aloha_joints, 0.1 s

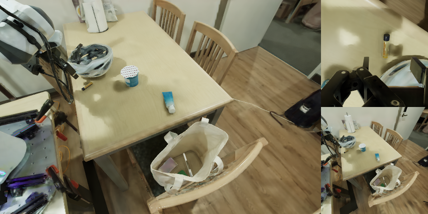R joints 11 12 26 -154 -87 172 98, 278 297 126, 24 10 -96, -42 91 -1, 65. Camera 355 -420 605, 31 55 -78, 87 -49 1
[0.186, 0.201, 0.454, -2.685, -1.527, 2.996, 1.718, 0.74]

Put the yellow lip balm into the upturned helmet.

[0.218, 0.477, 0.410, -2.502, -1.850, 2.919, 1.965, 0.46]
